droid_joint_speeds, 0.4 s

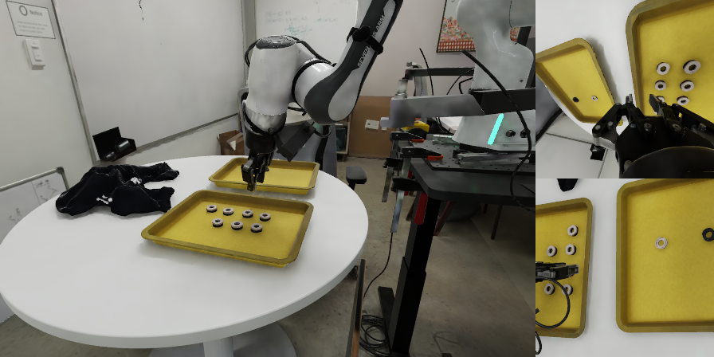R joints 50 51 -25 -108 -3 158 51, 586 226 74, 21 -27 -94, 25 94 -21, 39. Camera 403 872 342, 21 -91 -36, -97 -22 -1

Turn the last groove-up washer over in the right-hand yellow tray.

[0.20, 0.17, -0.30, 0.08, 0.08, -0.18, 0.60, 0.55]
